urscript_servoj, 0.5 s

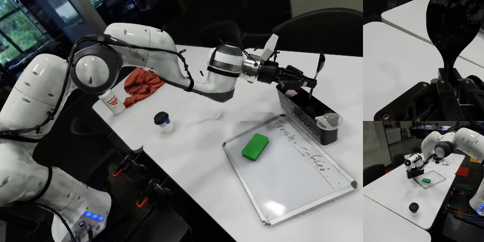R joints -6 67 -19 -67 -78 140 -68, 772 -376 178, 28 -86 -42, -90 -39 18, 13. Camera 215 -632 684, 29 73 -62, 66 -62 -42
servoj([-0.0962, 1.1763, -0.3260, -1.1722, -1.3671, 2.4431, -1.1885])
rq_move(218)

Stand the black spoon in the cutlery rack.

servoj([-0.1121, 1.2378, -0.3296, -1.1178, -1.3714, 2.4570, -1.1655])
rq_move(255)
